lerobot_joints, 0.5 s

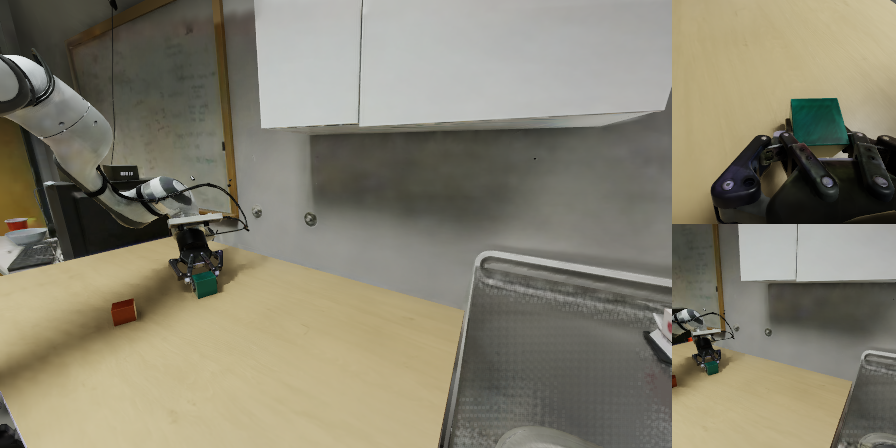R joints 25 45 -8 -89 -32 98 -38, 576 33 25, -27 -70 -66, -93 35 0, 50. Camera 197 -596 365, 84 48 -24, 50 -87 2
{"j1.pos": 24.8, "j2.pos": 44.5, "j3.pos": -8.0, "j4.pos": -89.4, "j5.pos": -31.7, "j6.pos": 98.0, "j7.pos": -37.8, "grip.pos": 57}

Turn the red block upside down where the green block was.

{"j1.pos": 25.3, "j2.pos": 44.1, "j3.pos": -8.4, "j4.pos": -89.4, "j5.pos": -31.5, "j6.pos": 96.4, "j7.pos": -37.6, "grip.pos": 100}
